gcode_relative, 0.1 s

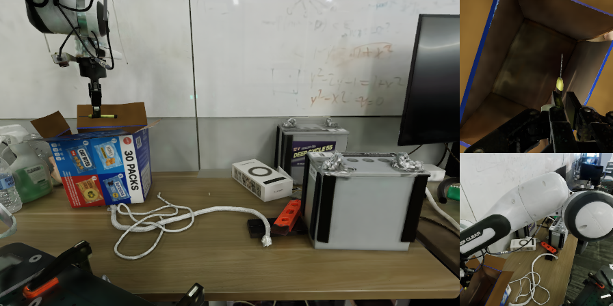R 538 499 288, -8 5 -100, 54 84 0, 12. Camera 11 -261 424, 84 43 -33, 45 -89 -2

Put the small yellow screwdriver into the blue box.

G91 G1 X-8.4 Y1.2 Z-8.0 A1.8 B2.4 C-1.5 S0.0
